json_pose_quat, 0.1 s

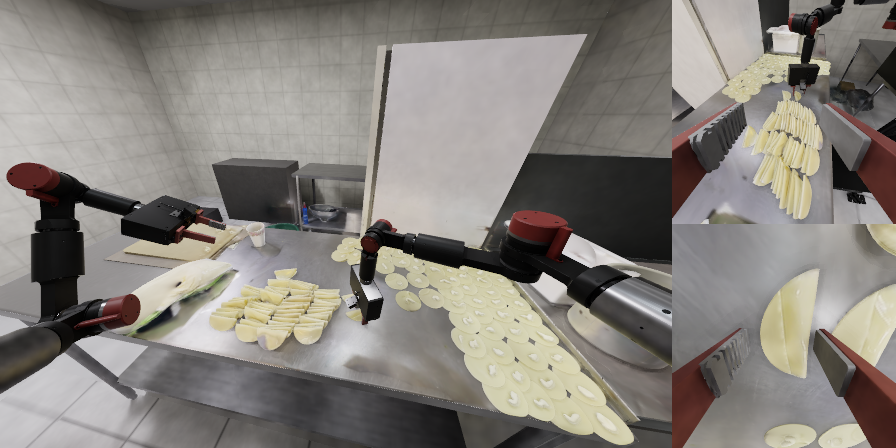R 494 -83 15, 3 1 -100, 96 26 3, 52. L 531 330 307, 11 -89 -43, -99 -13 1, 60. Base. Camera 100 2 583, 87 0 -50, 0 -100 0
{"right": {"position": [0.494, -0.083, 0.015], "rotation": [0.011, 0.608, 0.794, 0.013], "gripper": 0.052}, "left": {"position": [0.531, 0.330, 0.307], "rotation": [0.354, 0.637, -0.558, 0.397], "gripper": 0.060}, "base": [0.000, 0.000, 0.000]}

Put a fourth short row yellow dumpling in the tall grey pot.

{"right": {"position": [0.495, -0.083, 0.015], "gripper": 0.053}, "left": {"position": [0.531, 0.330, 0.308], "rotation": [0.354, 0.636, -0.559, 0.397]}}
